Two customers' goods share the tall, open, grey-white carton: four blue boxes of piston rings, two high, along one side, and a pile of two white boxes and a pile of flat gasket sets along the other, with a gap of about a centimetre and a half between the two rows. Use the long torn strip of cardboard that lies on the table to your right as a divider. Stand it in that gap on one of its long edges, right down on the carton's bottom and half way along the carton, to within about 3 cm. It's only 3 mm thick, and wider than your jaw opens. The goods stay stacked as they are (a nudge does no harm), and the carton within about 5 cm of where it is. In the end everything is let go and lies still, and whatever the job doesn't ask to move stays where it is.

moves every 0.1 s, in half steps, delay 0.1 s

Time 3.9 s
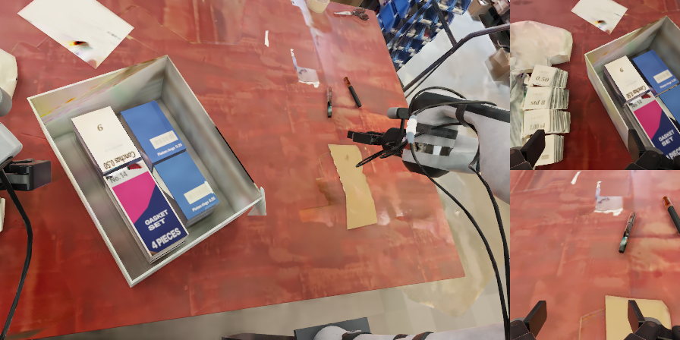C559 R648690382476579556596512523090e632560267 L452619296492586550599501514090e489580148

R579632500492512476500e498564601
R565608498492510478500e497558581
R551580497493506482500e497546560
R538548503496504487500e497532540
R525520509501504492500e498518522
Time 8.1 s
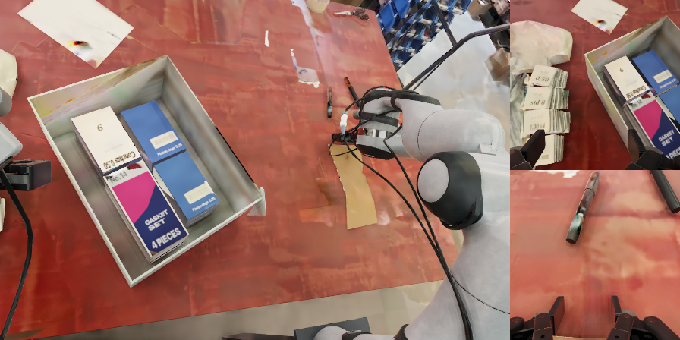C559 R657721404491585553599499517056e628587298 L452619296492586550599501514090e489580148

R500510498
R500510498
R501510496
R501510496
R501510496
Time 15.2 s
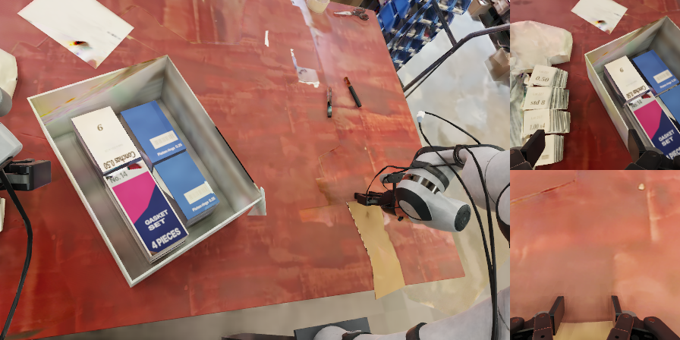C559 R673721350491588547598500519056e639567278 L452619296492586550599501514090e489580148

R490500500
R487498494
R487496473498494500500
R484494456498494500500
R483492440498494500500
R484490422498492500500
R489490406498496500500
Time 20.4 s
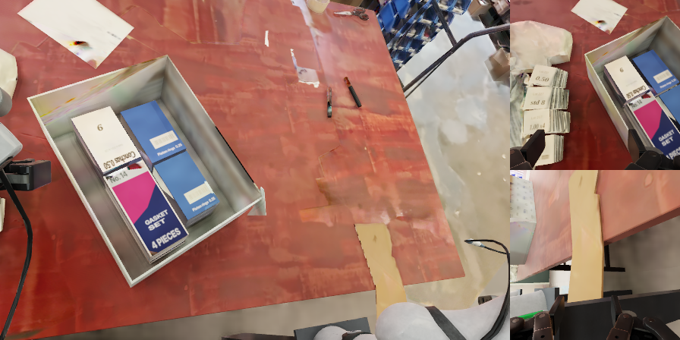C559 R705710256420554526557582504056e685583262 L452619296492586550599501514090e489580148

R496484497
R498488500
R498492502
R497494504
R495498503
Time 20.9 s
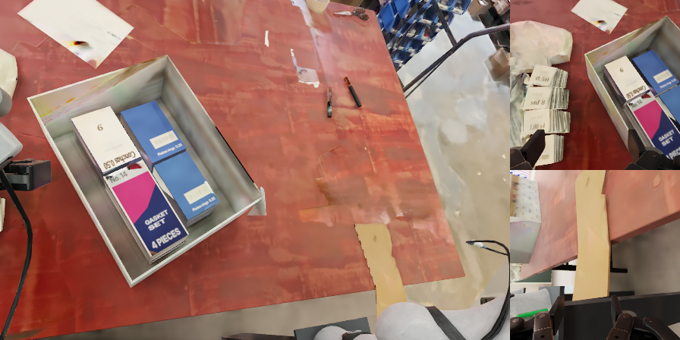C559 R705708255420553527557582506056e685582262 L452619296492586550599501514090e489580148

R494500501
R492502501
R494504499
R496504499
hold
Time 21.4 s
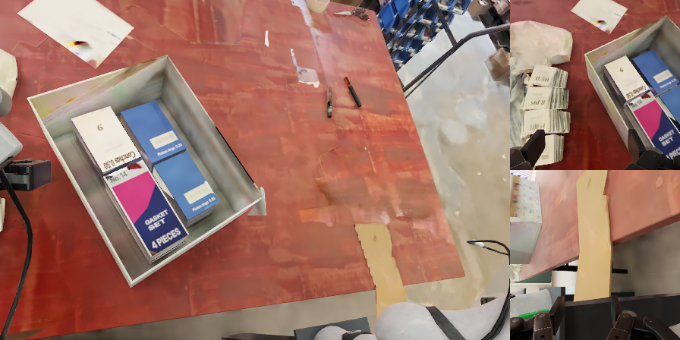C559 R704708255420553527556583506056e685582262 L452619296492586550599501514090e489580148

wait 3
R502506502497500504500
R502510502498498510500
R501522506496498524500
R501534508495498540500
R507548505490496553500
R512562502489496561500
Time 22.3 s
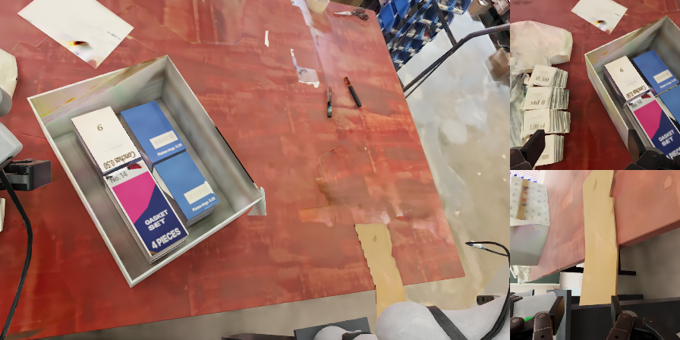C559 R702707257415546527549587506056e688586262 L452619296492586550599501514090e489580148

R514572499488494563500
R514574501488494565500
R508566501489494559500
R503556505490494553500
R493542507492494541500
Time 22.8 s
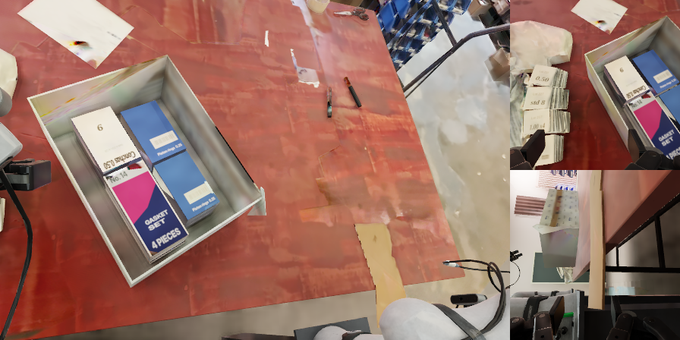C559 R702717258404513525514599502056e702612261 L452619296492586550599501514090e489580148

R486528510495494529500
R488516510496496520500
R486506510495498513500
R486500510496498509500
R482500507497498508500
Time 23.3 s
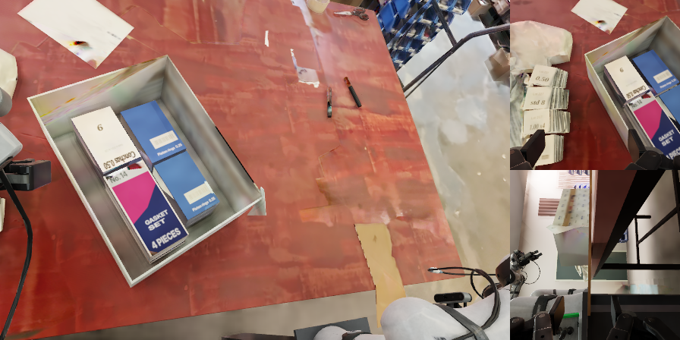C559 R699720259403504523504600501056e705623261 L452619296492586550599501514090e489580148

R478500508497498508500
R474500509497498508500
R470500509497498508500
R468498510497498508500
R472500509497500506500
R478500508
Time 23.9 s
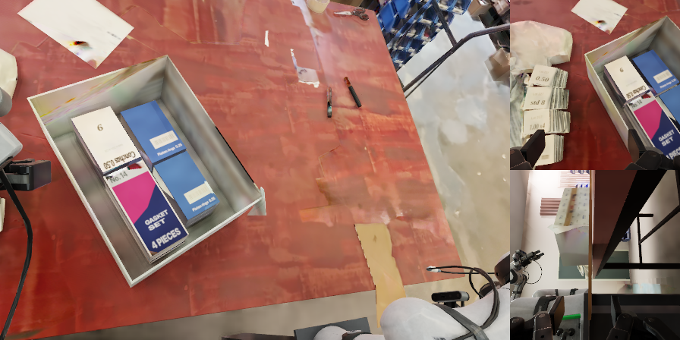C559 R697720259403502522502600501056e704623262 L452619296492586550599501514090e489580148

R482500507
R487502506
R487504506
R487504506
R489504504
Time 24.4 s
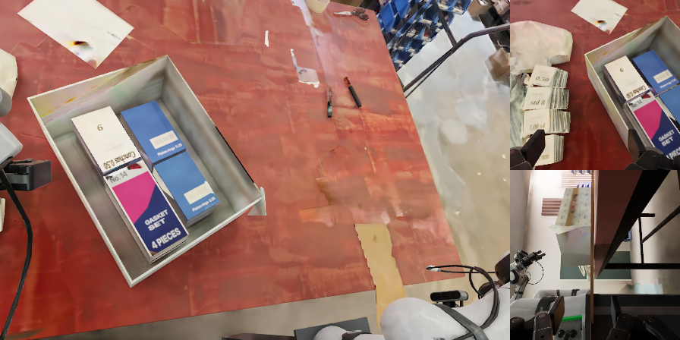C559 R696719260403501522501600500056e704622262 L452619296492586550599501514090e489580148

R491504504
R495504503
R499502504
hold
hold
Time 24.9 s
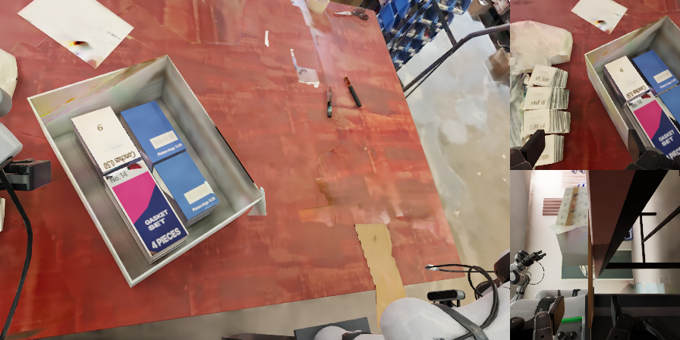C559 R694720260402501522501600500056e704622263 L452619296492586550599501514090e489580148

hold
hold
hold
R502502500500500500460
R502502500500500500460
R502502500500500500460
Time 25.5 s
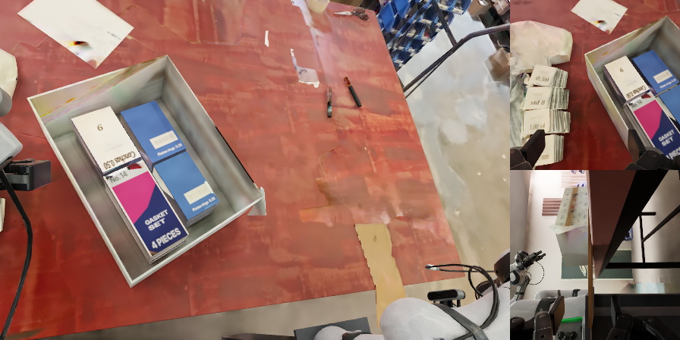C559 R694720260402501522501600499041e704622263 L452619296492586550599501514090e489580148

R502502500500500500460
R502502500500500500475
R502502500500500500485
R502500500500500500495
hold
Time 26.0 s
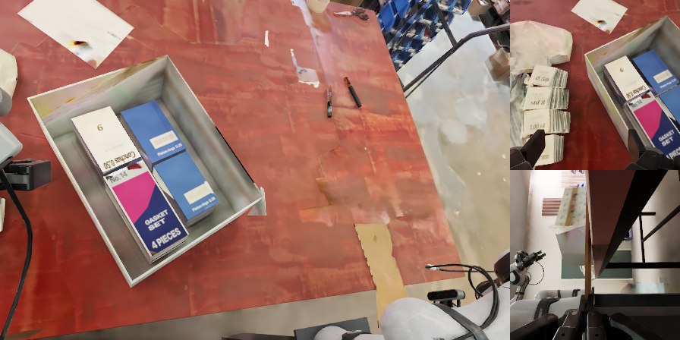C559 R694720260402501522501600499004e704622263 L452619296492586550599501514090e489580148

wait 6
R502486500
R502472500
R502432500
R498396500
R492362501500500498496
R484344501501498494496
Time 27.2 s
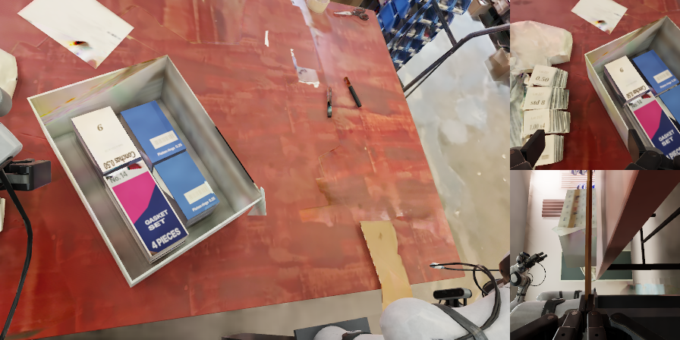C559 R697711261403502523502600500004e701614263 L452619296492586550599501514090e489580148

R475340514504496480496
R467342526506496469496
R459348537508494459496
R454356540507494450496
R450362542508494447496
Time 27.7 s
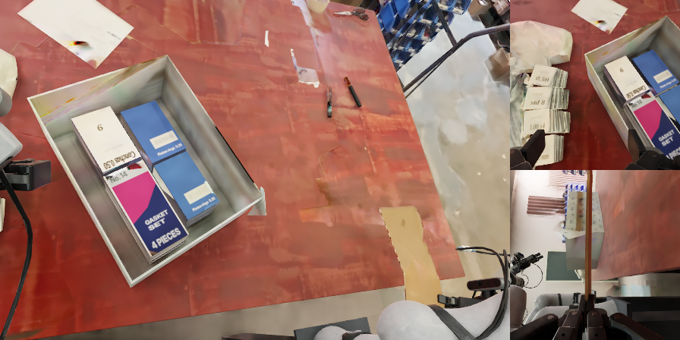C559 R697685268404519522520598503004e687587262 L452619296492586550599501514090e489580148

R450366542508494445496
R450368540510496445496
R452370540512496445496
R456370539512496445496
R458372539513496443496
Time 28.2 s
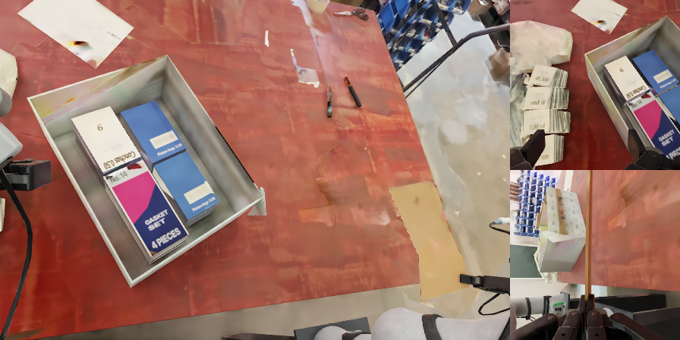C559 R694663277414547521549587507004e661561249 L452619296492586550599501514090e489580148

R460372539513496443496
R462374540513494443496
R464376540513494443496
R468380541511494441496
R474386540509494443496
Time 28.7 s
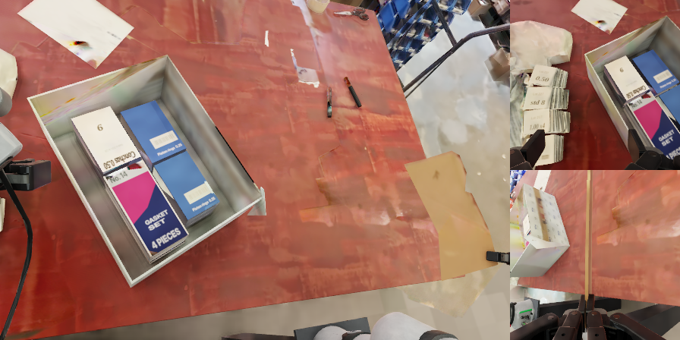C559 R689638286434571524575565513004e636553218 L452619296492586550599501514090e489580148

R479392539508494445496
R485418528506494456496
R492444519502496466496
R499476504500496480496
R506498499498498487496
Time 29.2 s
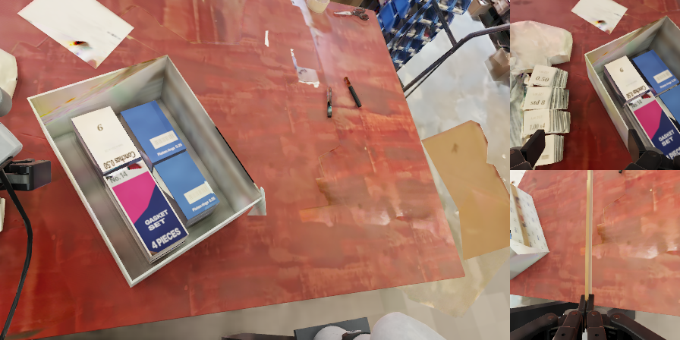C559 R685618294457586528590540517004e622557202 L452619296492586550599501514090e489580148

R509508496497498493496
R509512494497498493496
R507510493495498495496
R507508493497498495496
R505506495
